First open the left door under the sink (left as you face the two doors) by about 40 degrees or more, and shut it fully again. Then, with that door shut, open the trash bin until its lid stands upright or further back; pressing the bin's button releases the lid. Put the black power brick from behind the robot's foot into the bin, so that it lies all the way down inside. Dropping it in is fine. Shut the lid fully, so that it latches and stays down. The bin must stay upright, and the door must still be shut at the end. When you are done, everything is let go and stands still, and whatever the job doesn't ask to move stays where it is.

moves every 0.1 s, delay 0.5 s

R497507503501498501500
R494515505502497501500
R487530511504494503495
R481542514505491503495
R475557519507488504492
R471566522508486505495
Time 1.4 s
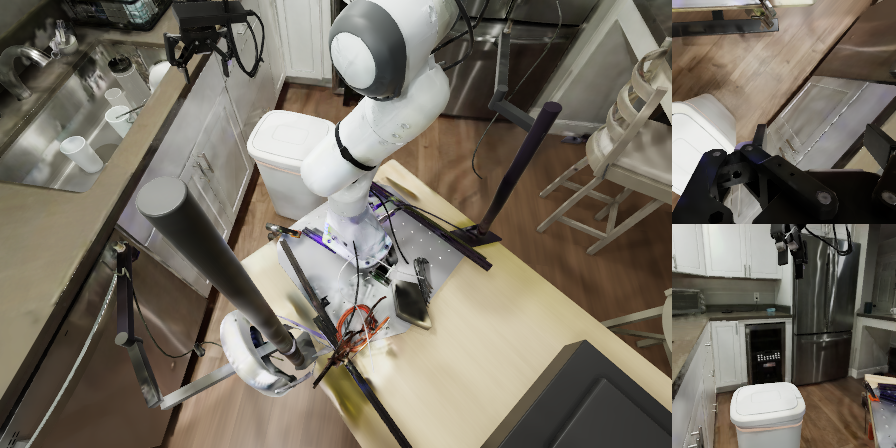C560 R422629424490597479418480446088e521559362

R468573525509484505491
R468576526509483505495
R467577527509483505491
R466577528510483505495
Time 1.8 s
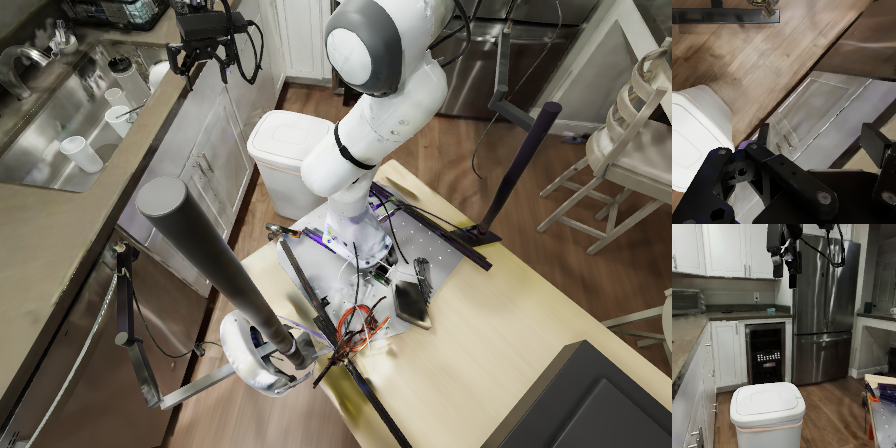C560 R418637427488598482421480442083e519558364

R465576528510482506492
R464576527510482506500
R464576527509482506491
R463576527509483506495
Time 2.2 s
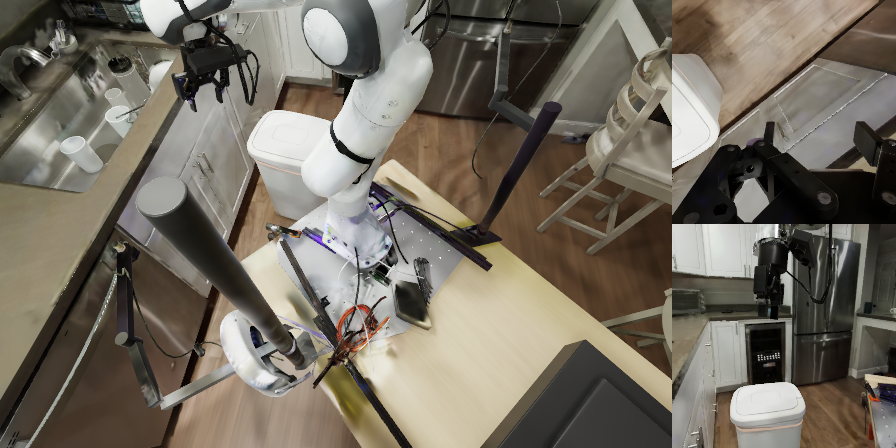C560 R409658434485598488432481430074e510557372

R461576527508483507491
R457576529508483507495
R455576530508484507491
R454577532508484507495
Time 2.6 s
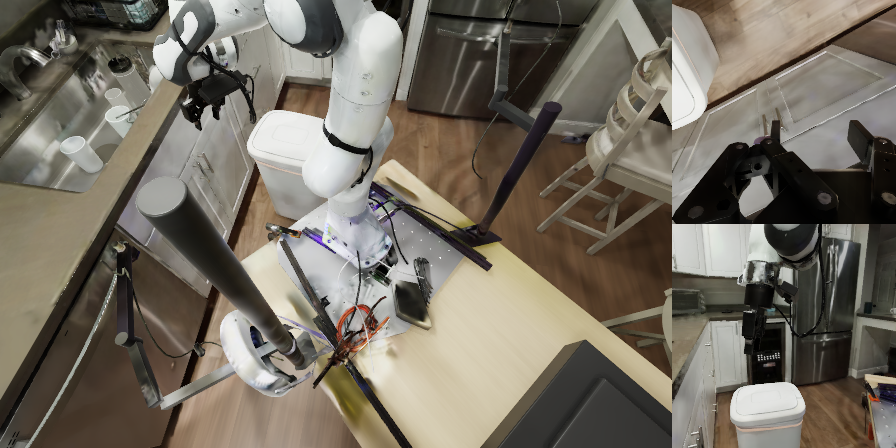C560 R400681441481598495446485417064e495558384

R456573532508485507492
R459569532507486508500
R463559529506488507495
R467550526505490507500
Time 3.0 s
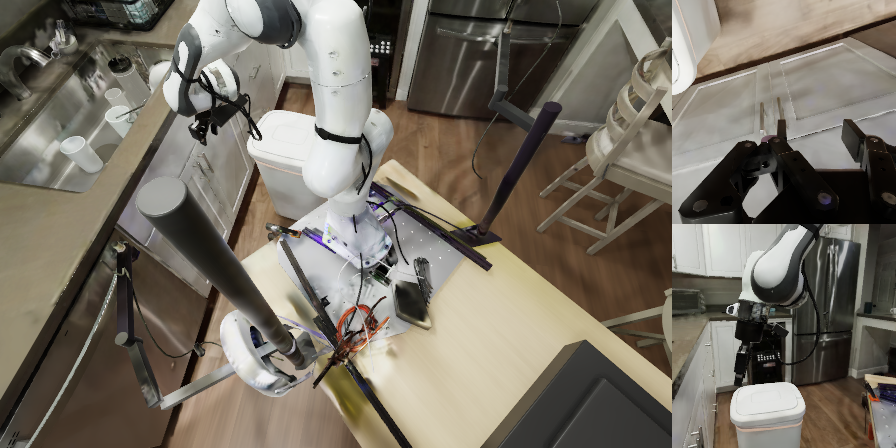C560 R392703448476597500461491408054e479565398

R472537522504492505500
R475527518504493505500
R481515514503495504500
R485506511503497503500
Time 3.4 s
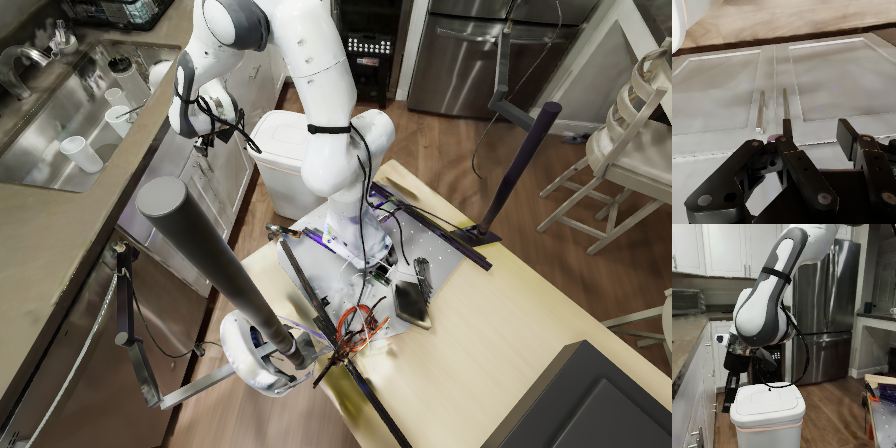C560 R383724454471596504476496403046e465578412

R489501509502498502500
R491498507502498502500
R493498506
R494498505
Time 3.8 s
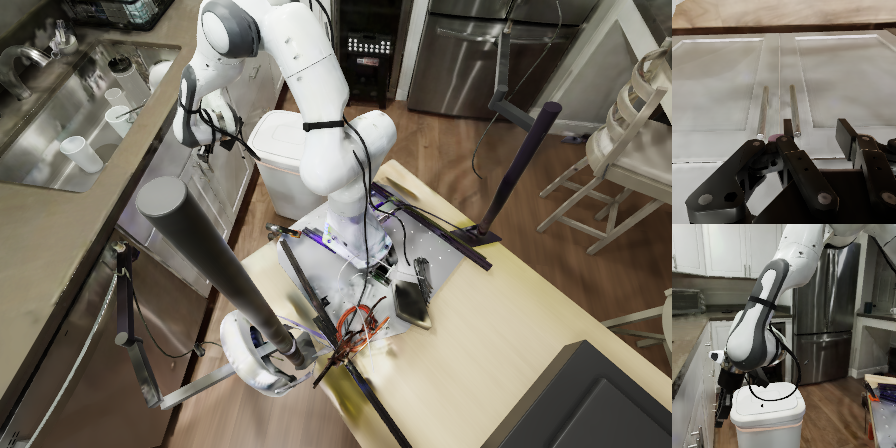C560 R378736459467594504483499401044e459590421

R495499504
R497500503
R499501502
hold
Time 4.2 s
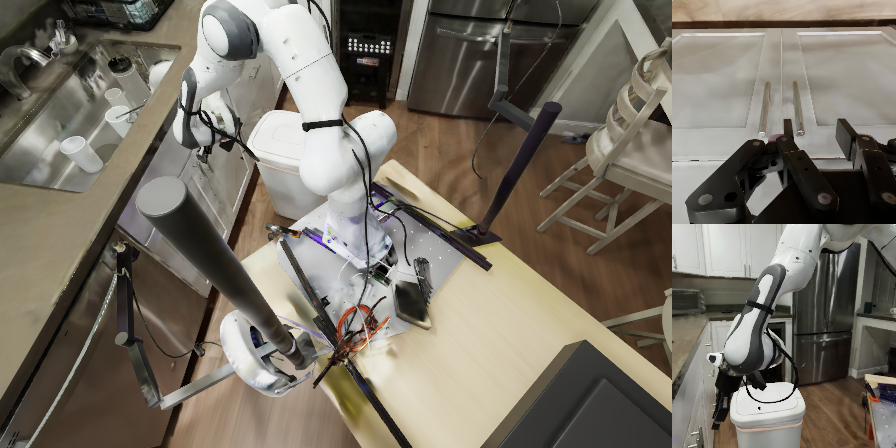C560 R376738460466594505484499401044e458592423

hold
hold
hold
hold
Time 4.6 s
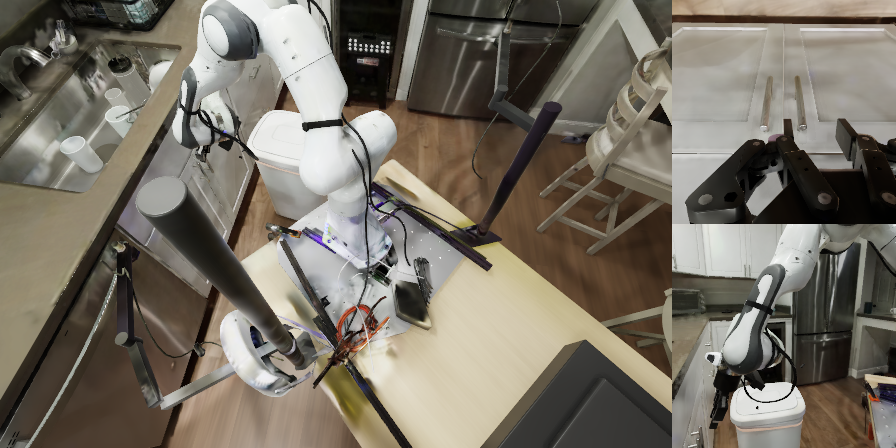C560 R374737461465594505486500401044e458592423

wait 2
R495507501
R490514502
R482527504
R475538505
R472544505
R472546507
R476540507
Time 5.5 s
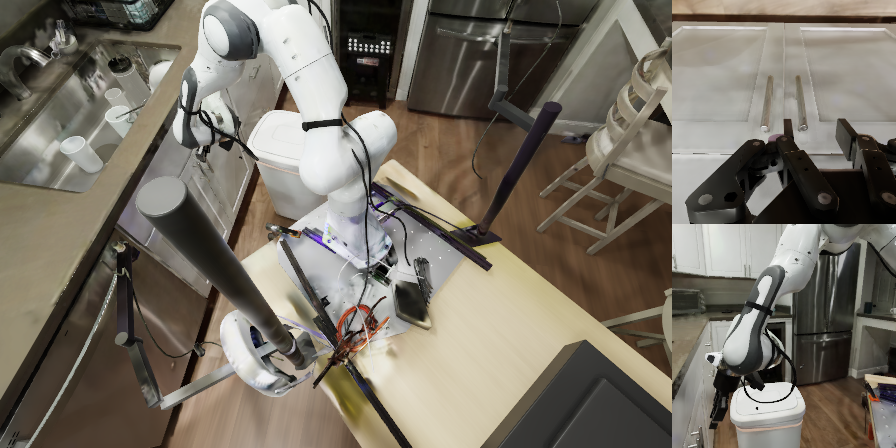C560 R374738461465593505486500401044e458594424

R480533507
R486521506
R490511505
R494504504501502499460
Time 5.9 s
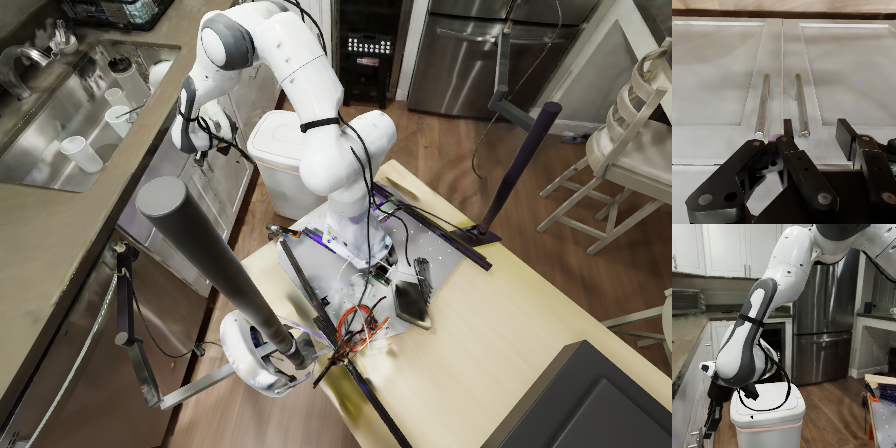C560 R369746461464593504487499401044e454601426

R496501503500502499460
R498500502500502499460
R499501501500502499469
R500502500500502498479
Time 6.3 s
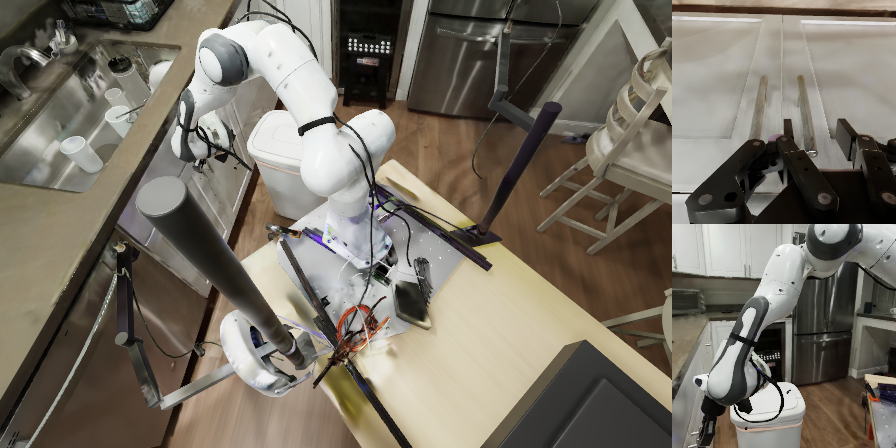C560 R364755462464593504487499401044e449611427

R500502499500501499488
R505502498500502498488
R510502497499503498488
R521502494499507498490
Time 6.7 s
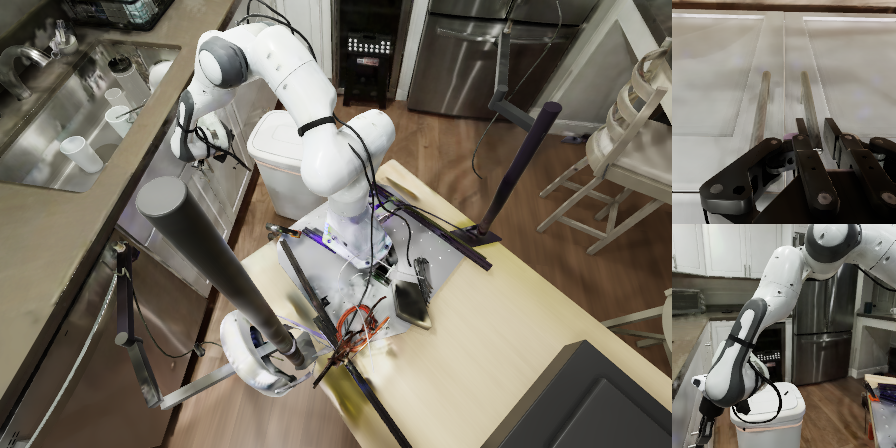C560 R363756463464593505487500401017e449612427

R532502490499509497490
R545502486498513496490
R556502481498515495490
R563502477497516494490
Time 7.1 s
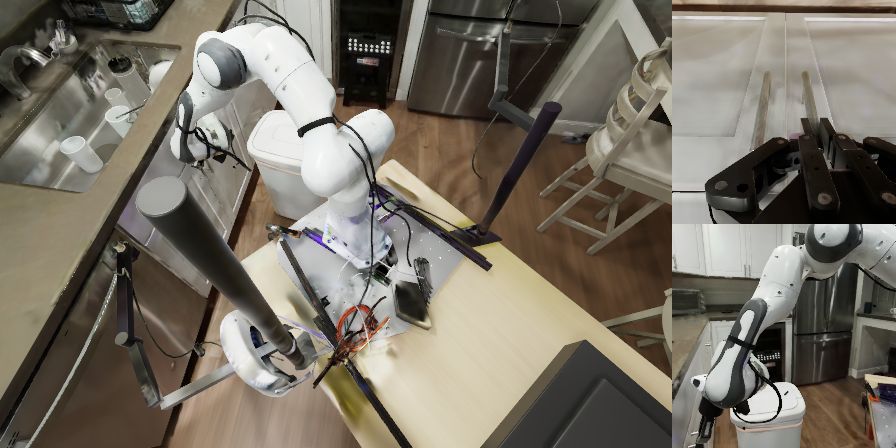C560 R363756463464593506485501401013e448612426

R567502474497516493490
R568502471497517493490
R568502468497517493490
R567502465496516493490
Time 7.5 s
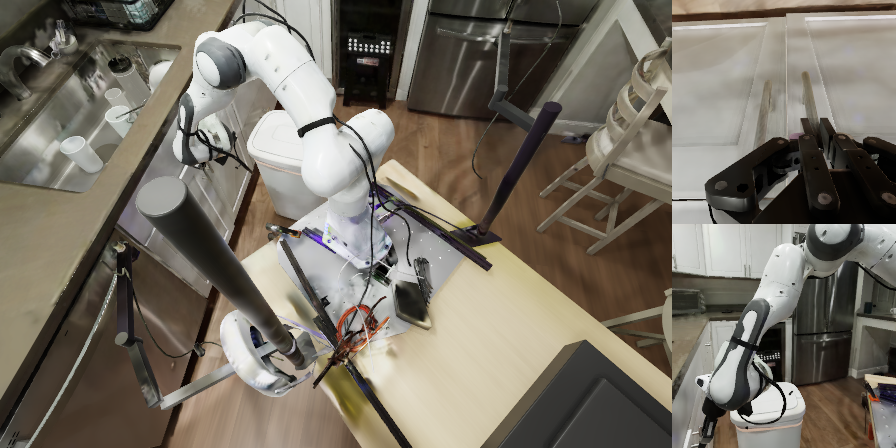C560 R366756462465593508478501402013e448610425

R566502463496516493490
R565502461496516493490
R564502459495516493490
R562502456495516493490
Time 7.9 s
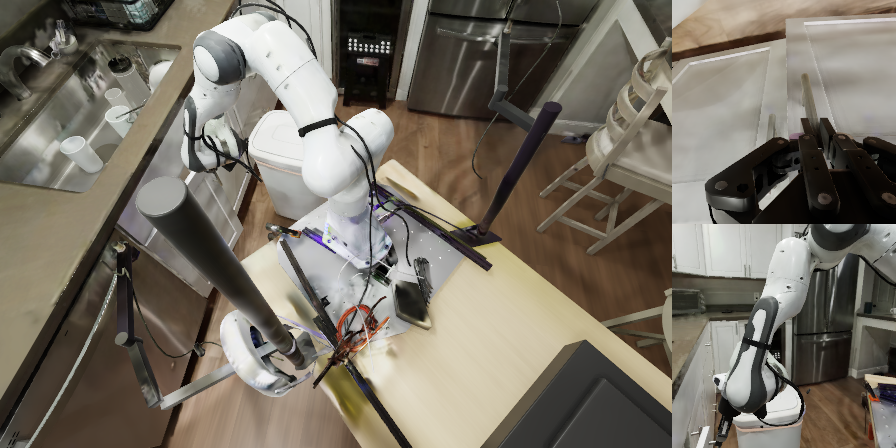C560 R379756458469594512464500407013e449605423

R560502455495515493490
R558502453495515493490
R557502451495515494490
R555501449494515494490
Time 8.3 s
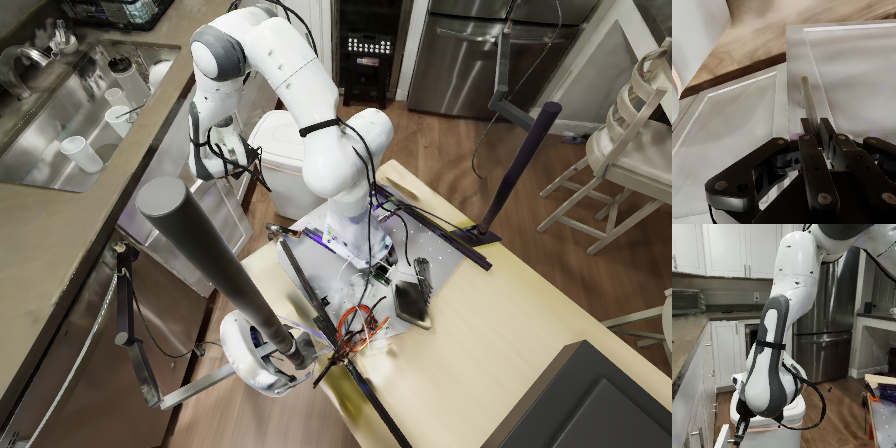C560 R392756451475595515450500413013e449601420

R553501447494515494490
R549501447493514494490
R546501448494514494490
R541501451494512495490
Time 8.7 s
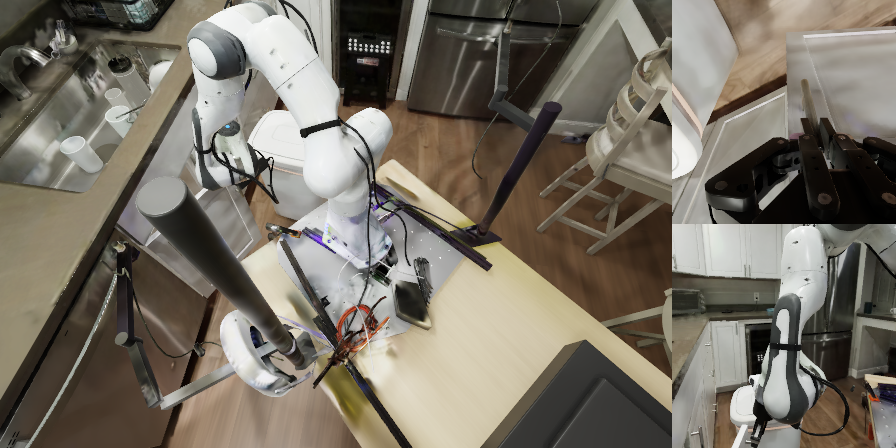C560 R404756442480597517437500422013e449597417

R537501454495511495490
R530501461495508496490e497494488
R525501468495506496490e497494488
R520501476496503497490
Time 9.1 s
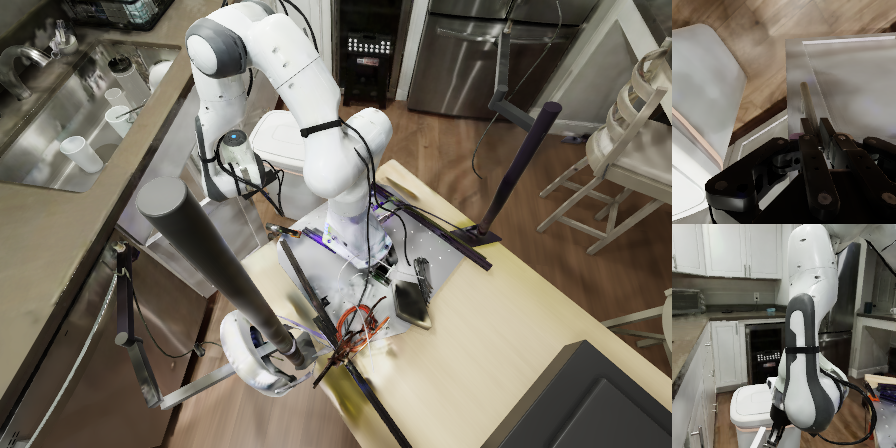C560 R415756432485598516426500432012e449596415

R516501482497501497490
R513501486497499497490
R511501488497499497490
R511501489497499498490
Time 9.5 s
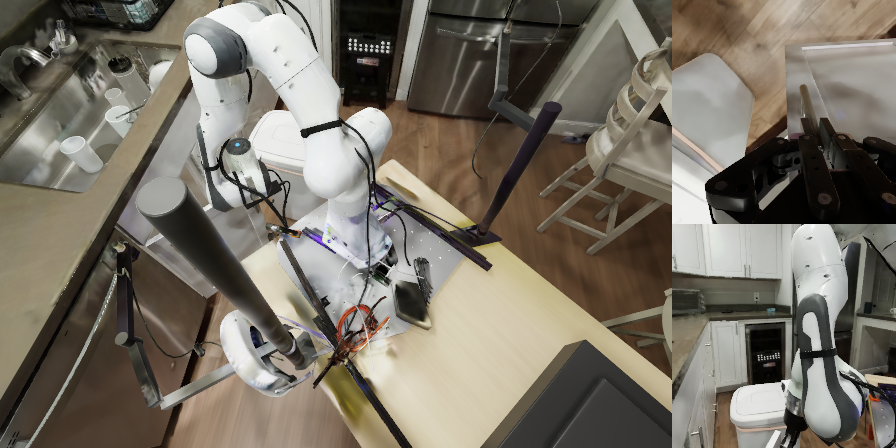C560 R421756423489598515419500441013e448595413

R511501489497499498490
R511501489497499498490
R511501489497499498490
R511501489497499498490
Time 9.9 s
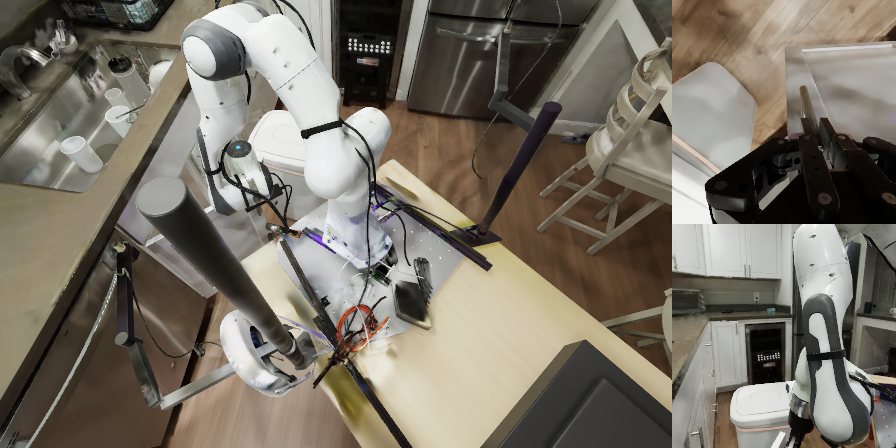C560 R423756420490598515418500443012e448595412

R511501489497499498490
R511501489497499498490
R511501489497499498490
R511501489497499498490
R507501495498497498490
R504501501498495498490
R497501511499491499490
R491501519500488499490
R485501527500486499490
R480501532500484499490
R476501533500483500490
R474501534501483500490
R472501533501483500490e503502507
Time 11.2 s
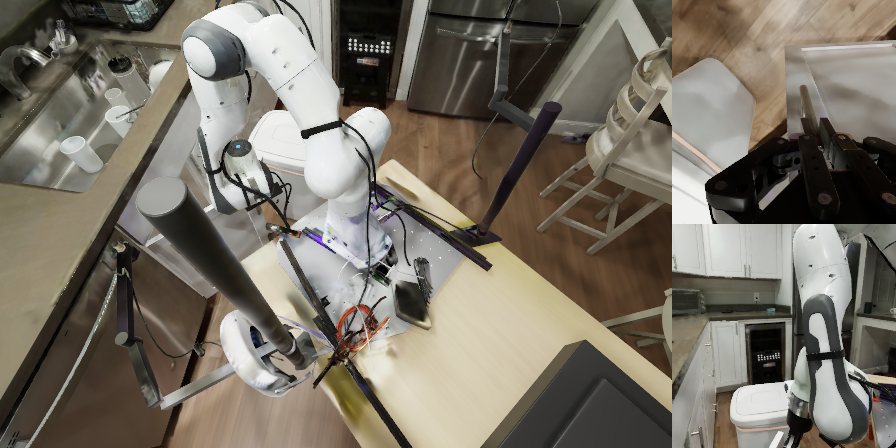C560 R422756422489598515419500441013e448595412

R470501533501482501490
R468501532501482501490
R466501532502482502490
R464501531501483502490
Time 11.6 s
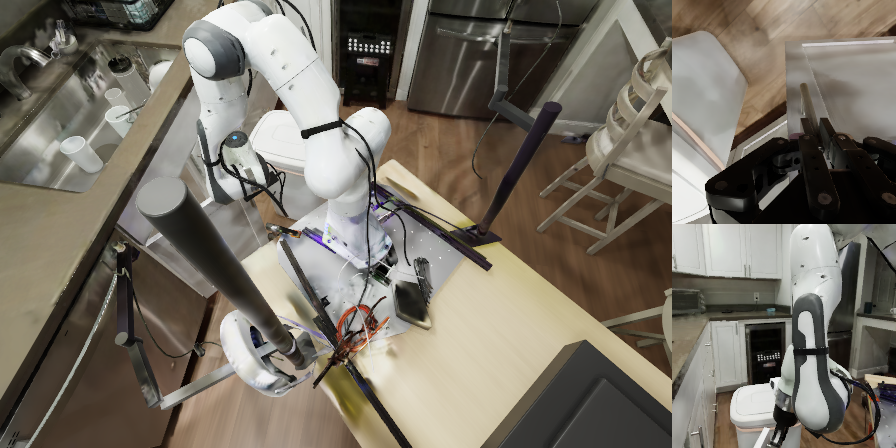C560 R414756432485598515428500431013e449595413

R462501530501483502490
R460501528501483503490
R459501527501483503490
R457501525501483503490
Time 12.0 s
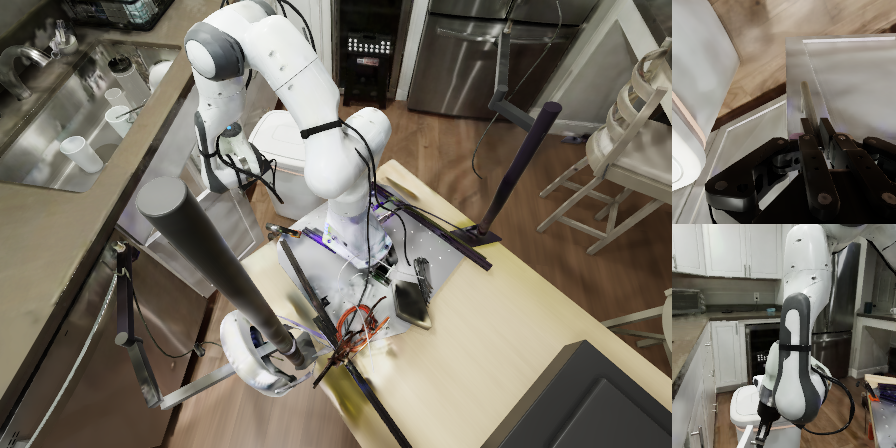C560 R405756442481597515439500421013e449596415

R456501524501483503490
R455501522501483503490
R455501520501483504490
R456501517500484504490
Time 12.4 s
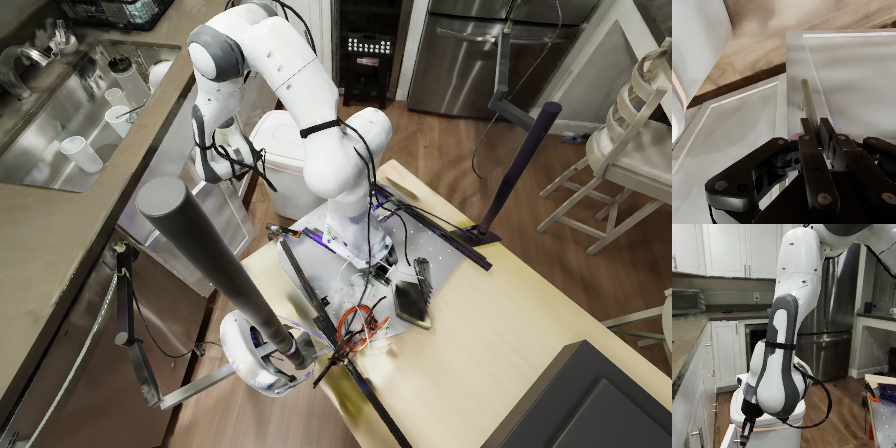C560 R393756450476596514451500413013e449599418

R457501515500485504490
R460501513499486503490
R462501511499487503490
R466501509499488503490e505519517
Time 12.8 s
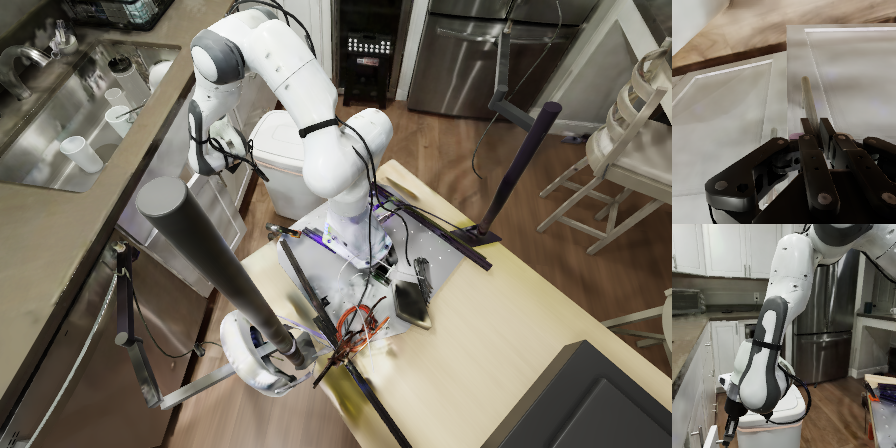C560 R381756457472595512465501406013e449604421

R469501507499489502490e505518516
R479501504498492502490
R488501502498496501490
R490501501498498502490
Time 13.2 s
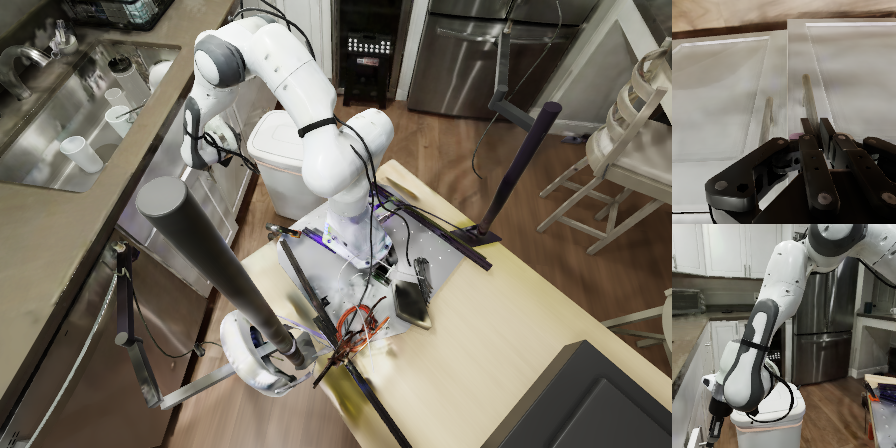C560 R369756462468594509477502403013e448608424

R490501501
R490501501
R490501501
R490501501
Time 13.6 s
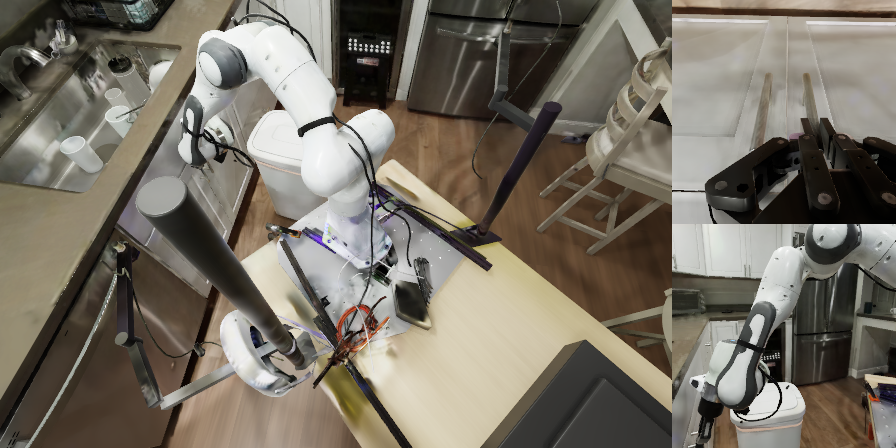C560 R363756463466594506487502401013e449612427

R490501501
R490501501
R490501501
R490501501
R490501501
R490501501
R495501500498500502530
R500501499498502502530
R500501499499502502530
R502500499499502501520
R507492498499501501511
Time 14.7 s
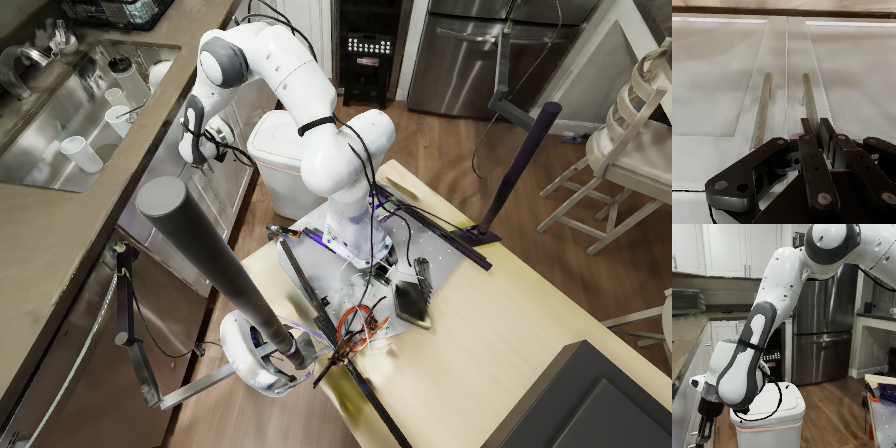C560 R363756463466594506487502401013e449612428

R514484497
R527472496
R540460493
R557457496499501501500
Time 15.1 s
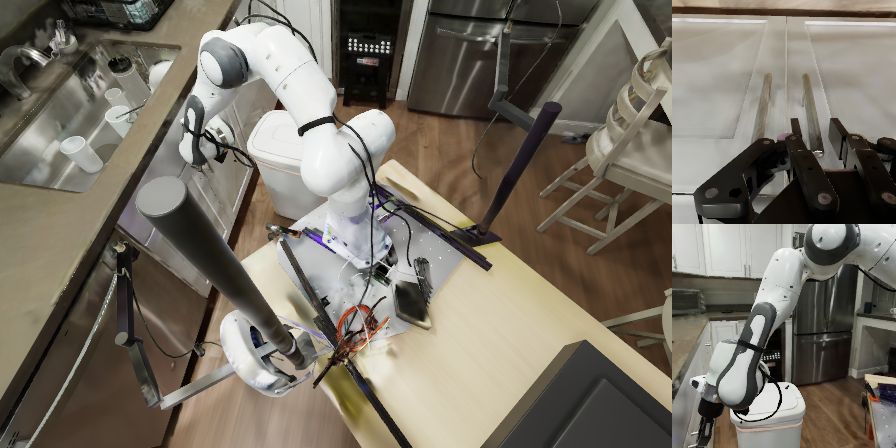C560 R363756463466594506486501401036e449612428

R569458499499501500500
R584470508498501499493
R592481515498502498493
R596490520498502498490
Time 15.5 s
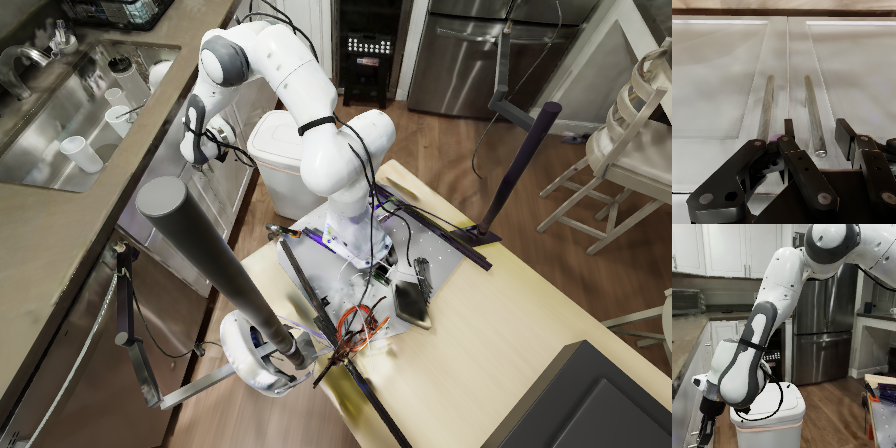C560 R365755464465594506485501401043e451610429

R595495522499502499500
R592497522499502500492
R588497522499503500500
R586496522499503500491
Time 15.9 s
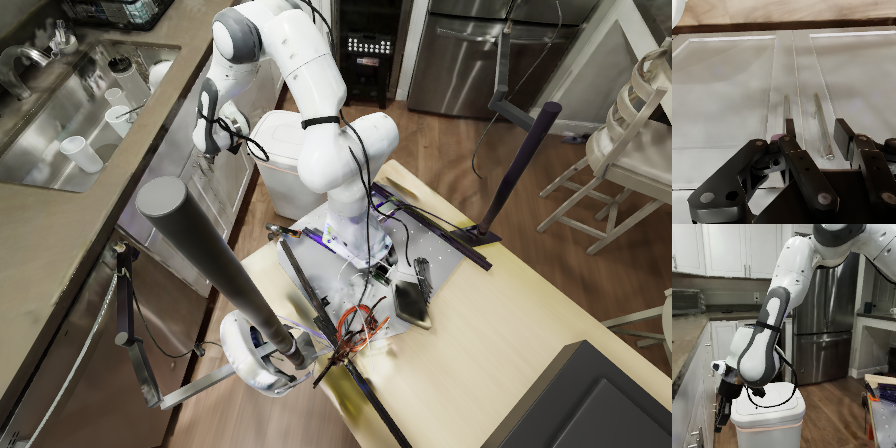C560 R381747468466594507481500402038e462601433

R584496523499503500495
R583495523499502500492
R582496523499502500495
R582498523498502499492
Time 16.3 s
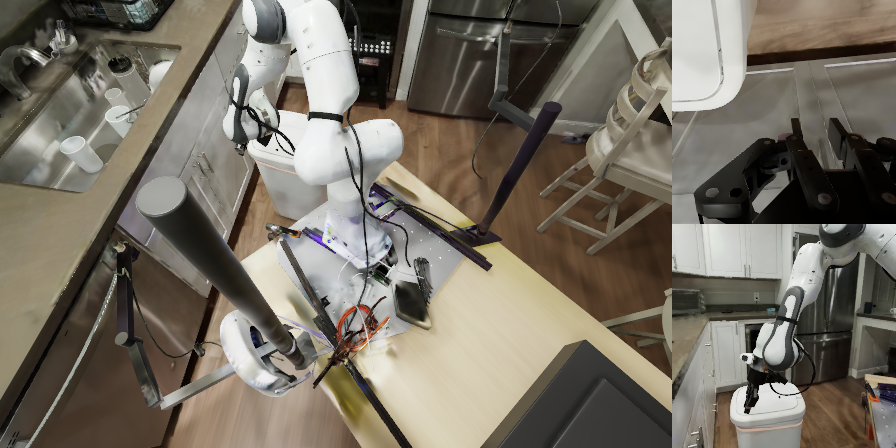C560 R409749479468595507475498403028e478597441

R581500523498502499495
R579502523497502499492
R577503525497502500500
R571503526498502500493
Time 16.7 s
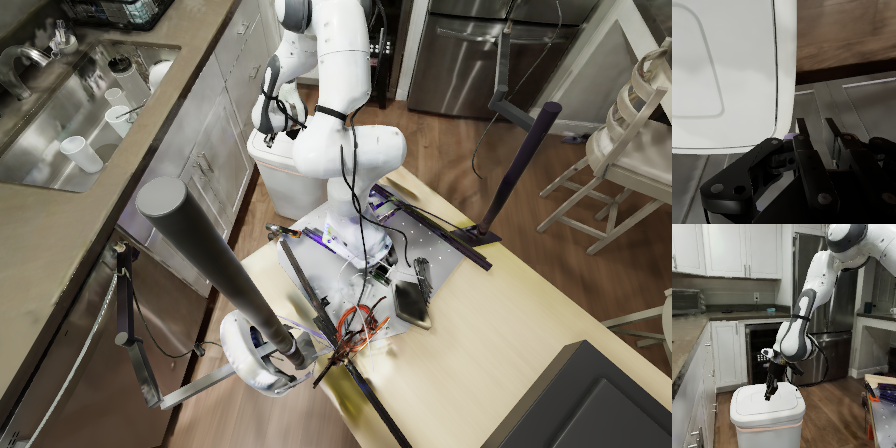C560 R435750490470595508469498405019e496597446

R567504528498502501500
R555504524498501501494
R546503521
R531502516498499502500
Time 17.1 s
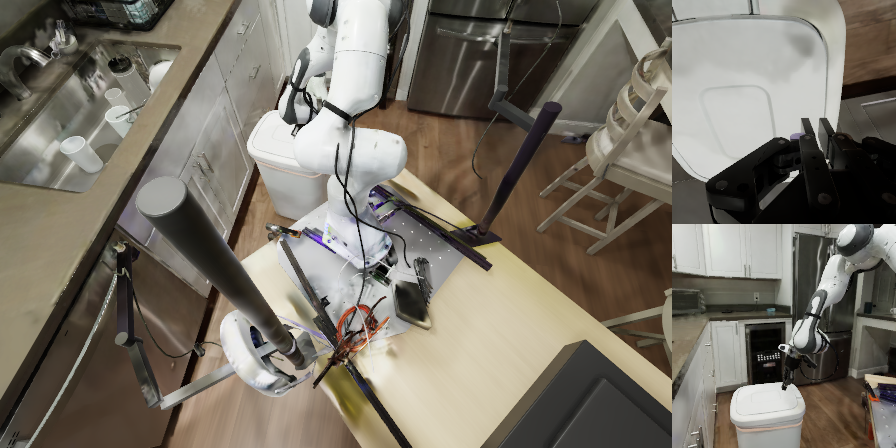C560 R462752499473596509463498407009e513597447

R521501512
R509499507499498502500
R501498503499497502500
R496497500499497502499
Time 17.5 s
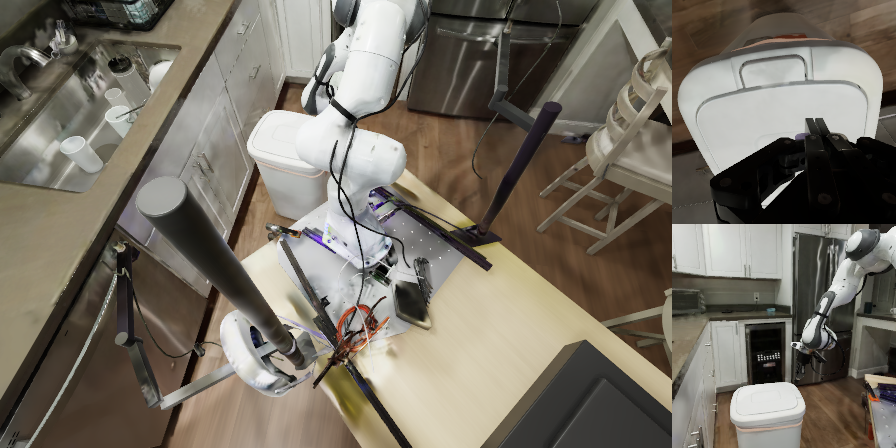C560 R485753508475596509458498409002e526599446

R495496498499497502499
R496496498499497502499
R497496498499497501499
R498497499500497501499
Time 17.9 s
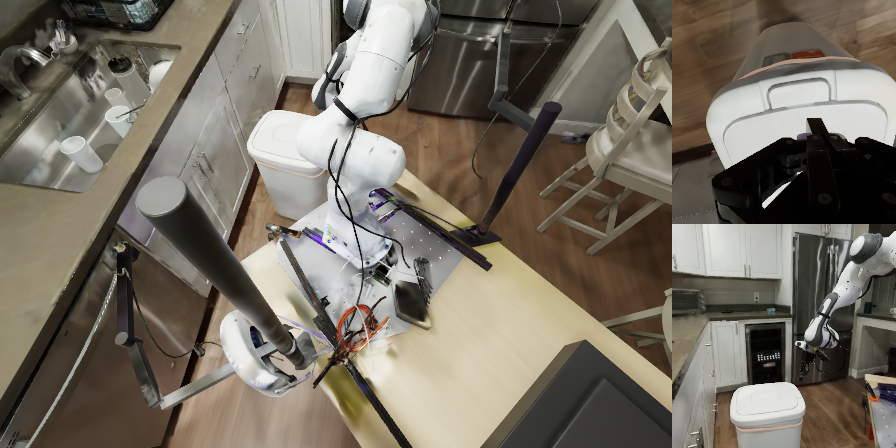C560 R493755512475597509456497410001e531601446

R499497499
R500498499
hold
hold
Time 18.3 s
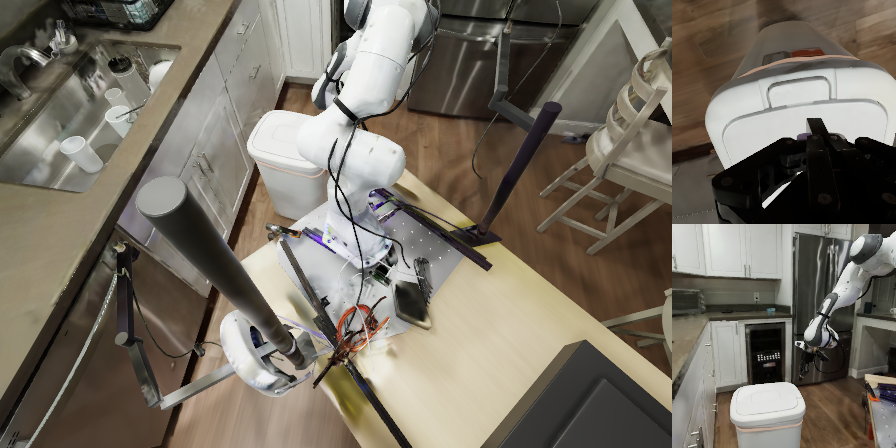C560 R492755512475596509457497410001e532601446

hold
hold
hold
hold
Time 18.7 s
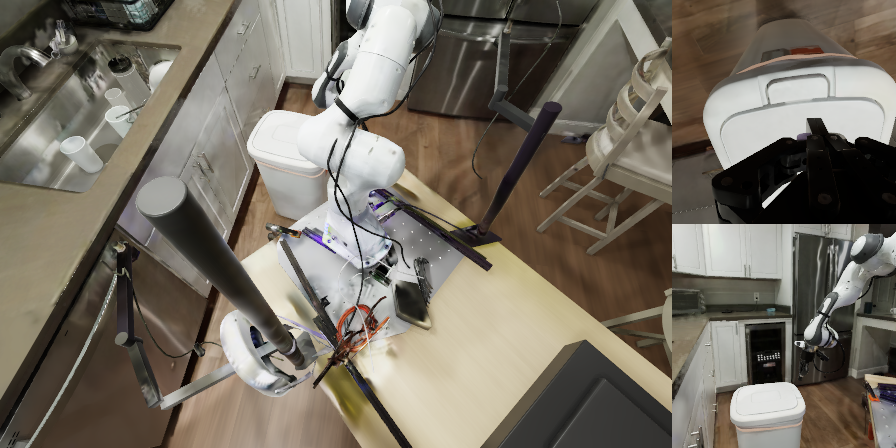C560 R492754512474596508459496409001e533601445

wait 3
R499509499
R499518501
R498533503
R499546508
R499550513
R499549516
R499540516503501499499
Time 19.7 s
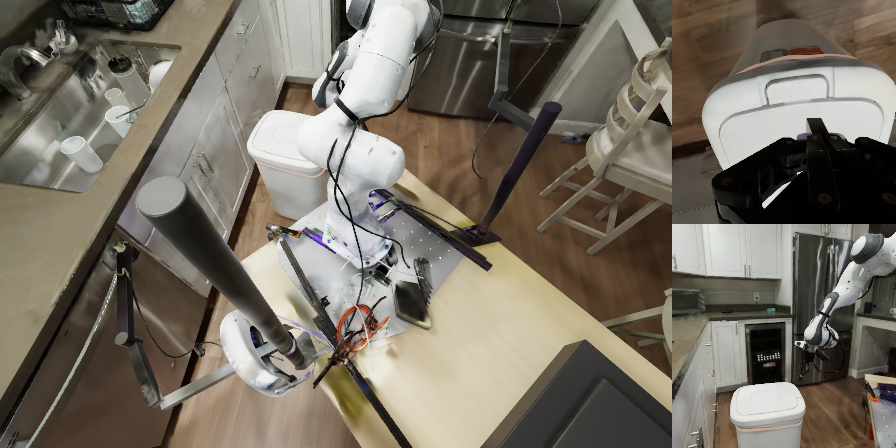C560 R492754511474596508459496409001e533602446

R500531515503501499499
R501524515504500499499
R502519514504500499499
R503516513504500499499
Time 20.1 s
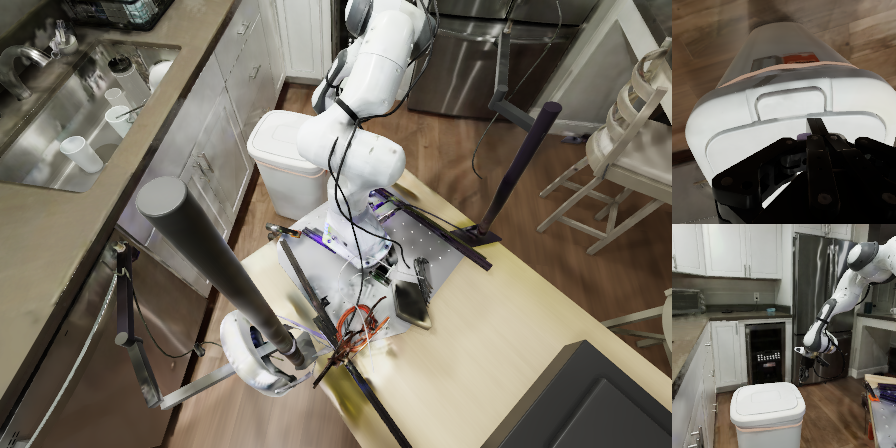C560 R491764510473596505459493409001e532608449

R503515511503500499499
R503514510503500498499
R503514510503500498499
R503512510503500498499
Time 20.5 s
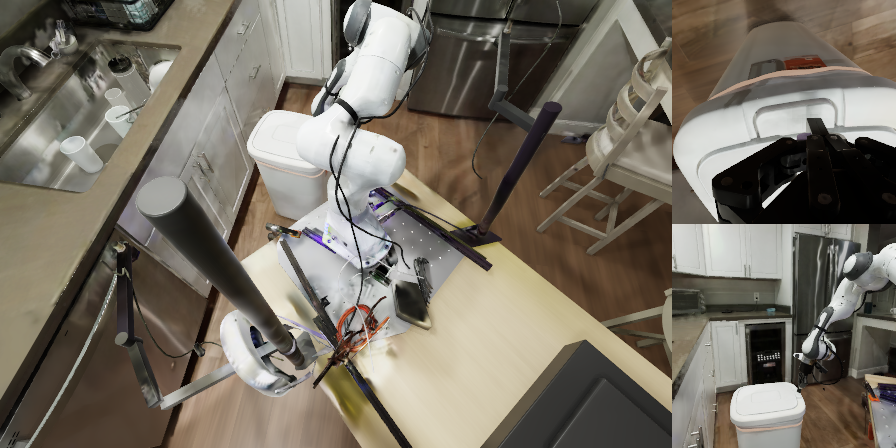C560 R490772511473596505459493409001e532616452

R503510510504500498499
R503508510504500498499
R503507509503500498499
R503507508503500498499
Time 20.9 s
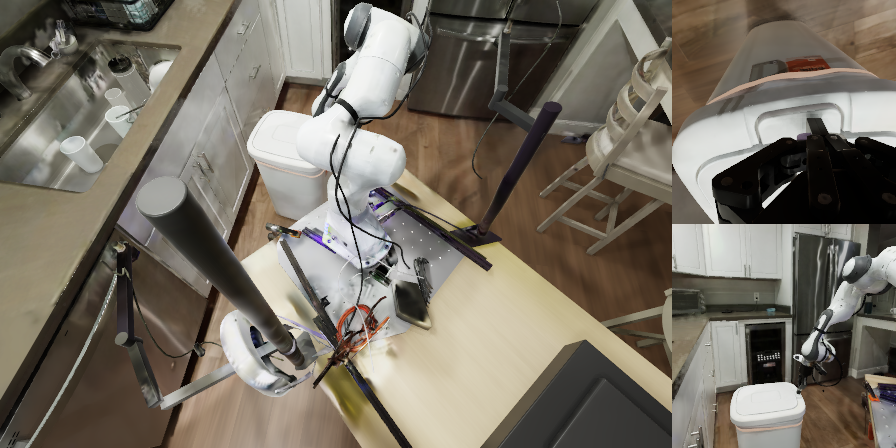C560 R490774511472596505458493409001e532619452

R503507508503500498499
R502507507
R501506505
R500504503
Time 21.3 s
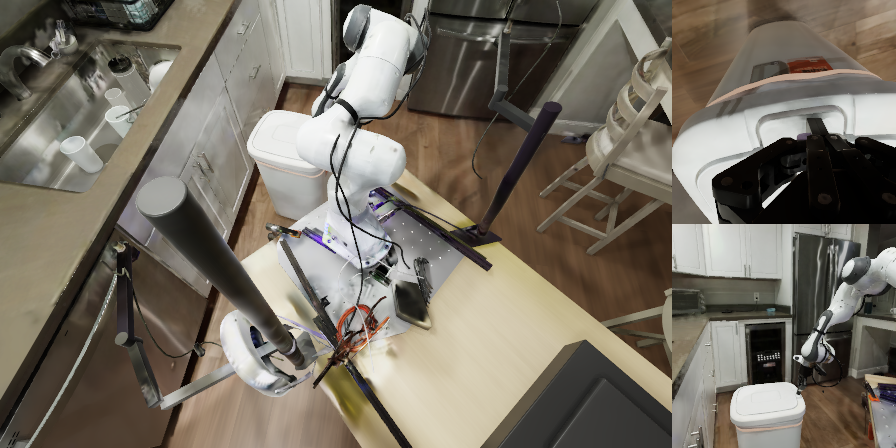C560 R490775512472596505458493409001e531620453

R500502502
R499502501
R499502501
R499502500
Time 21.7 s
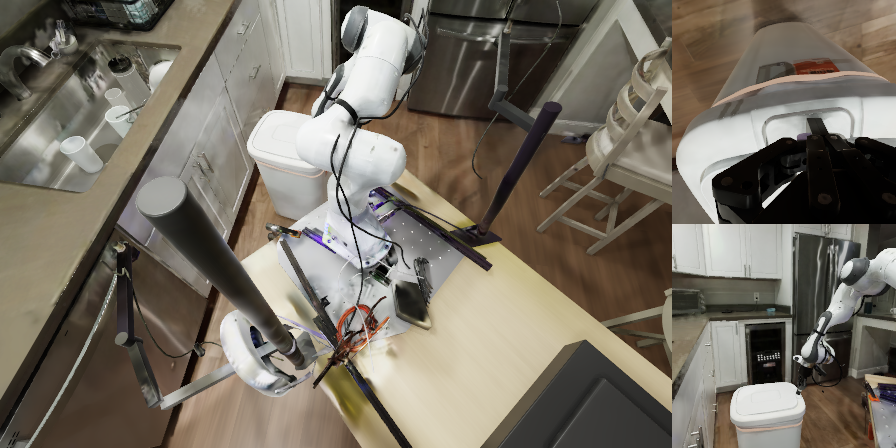C560 R491776513474596507459496409001e530620453

R499502500
R499502499
R499502499
R499502499
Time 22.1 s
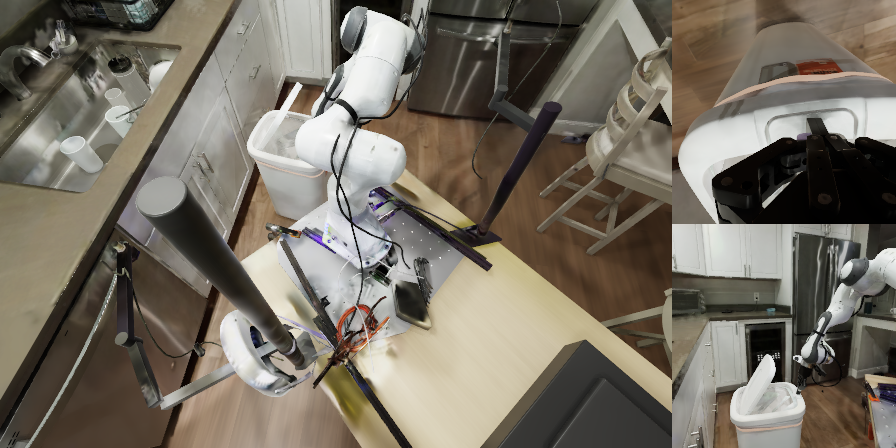C560 R491777514474596508459496409001e530621454

R499502499
R499502499
R499493497498503501499
R500485495496506500499
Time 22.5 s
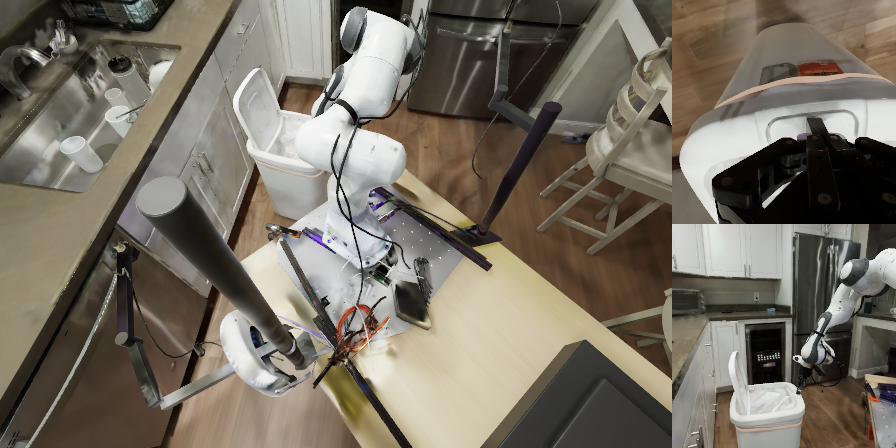C560 R491777514474596508459497409001e530621454

R500467490493511500499
R501449485490514500499
R501426477486518499499
R502408469483521499499
R507397459482525499499
R512393449482527498499
R521397438484529498514
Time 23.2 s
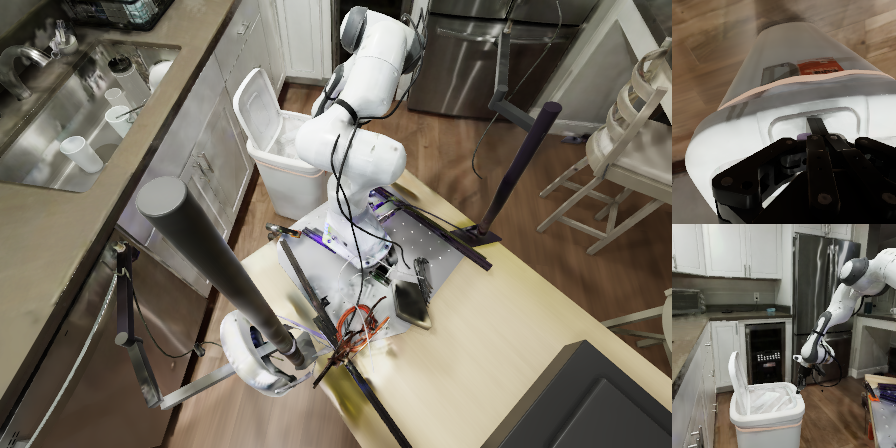C560 R491775515474596508454495412001e529619453

R528403429485530497508
R534412422487531497514
R538418417489532496500
R541423414491533495515
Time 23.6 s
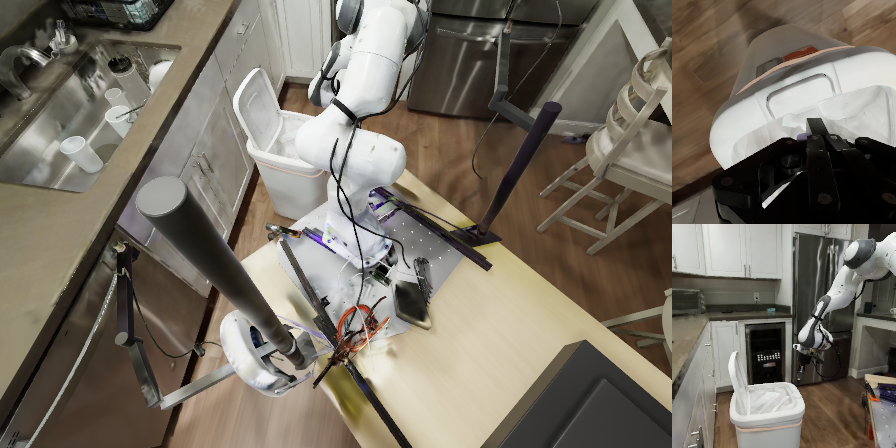C560 R491756514476597503436486424001e527602447

R543427412492533494508
R544430411493533494516
R544432411494534493509
R544434411495534493517
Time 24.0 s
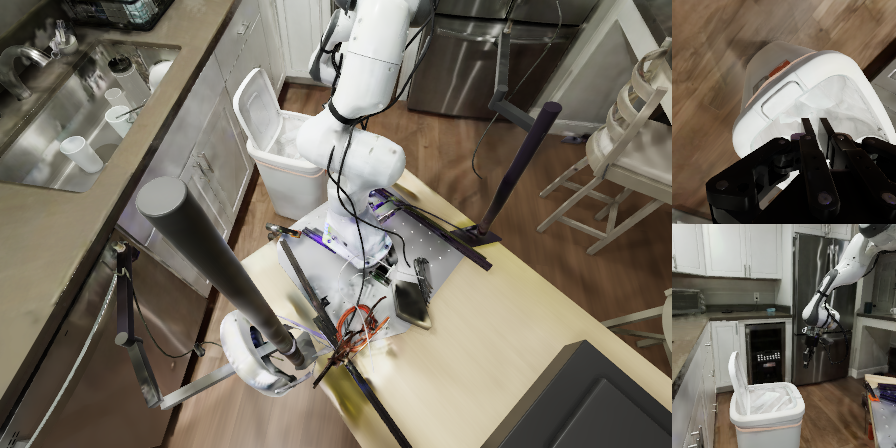C560 R498731504477597500416480449014e524580431

R544435412495534493509
R543436412496534493516
R542437414496535493509
R540439415497536494516
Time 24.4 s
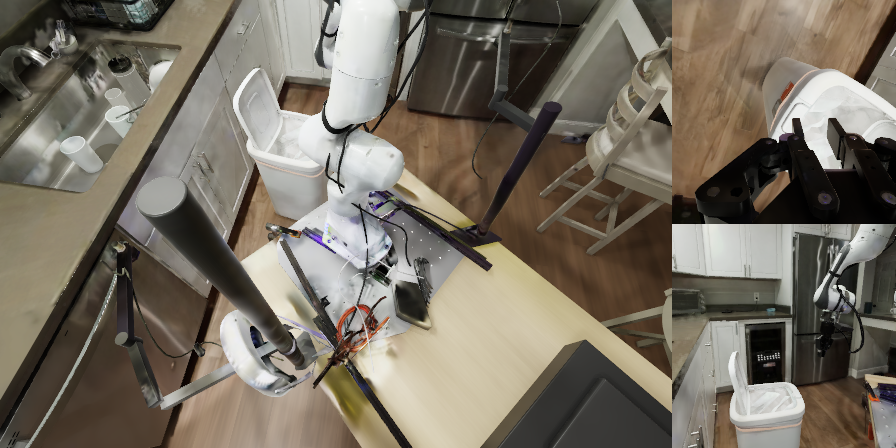C560 R510712488480598502404481479032e515564408

R540442416497536494509
R540445414496536493516
R539449413496536493509
R536454412496537494514
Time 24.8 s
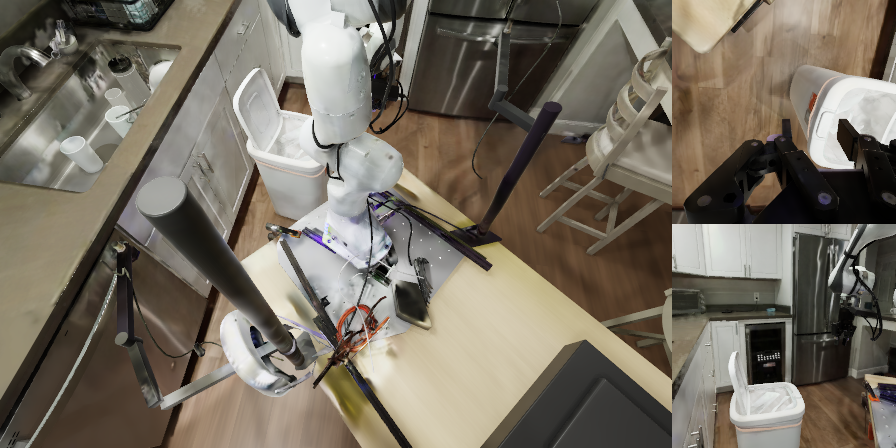C560 R524694470487599503401487511050e498558382

R534458411496538495507
R530465409497540495511e421562489
R527470407497541496505e426559504
R522478404497543497507
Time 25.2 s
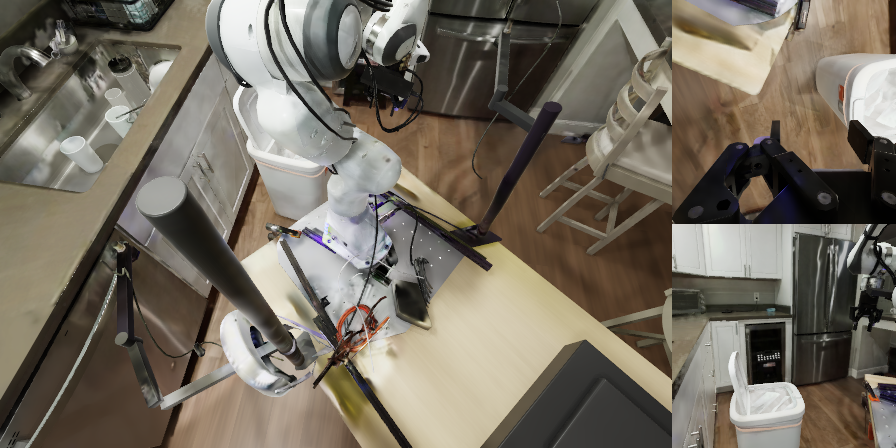C560 R538675453493600505411492544069e480564359

R518484403497544498500
R512494403498545500500
R507501403498545501500
R501511404499545502500
